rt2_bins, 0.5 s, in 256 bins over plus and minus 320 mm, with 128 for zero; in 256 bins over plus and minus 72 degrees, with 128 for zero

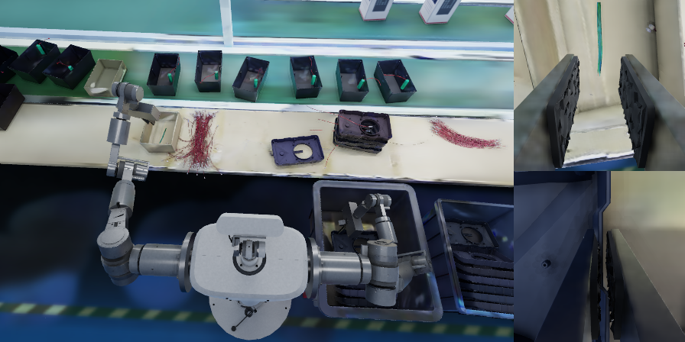R 296 -480 -213, -23 20 -95, 97 4 -22, 3. L 699 533 179, 24 -4 -97, -17 -99 0, 21. Camera -149 -14 1324, 46 1 -89, 4 -100 1

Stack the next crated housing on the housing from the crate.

0 125 128 135 128 128 128 255 128 128 128 128 128 128 196
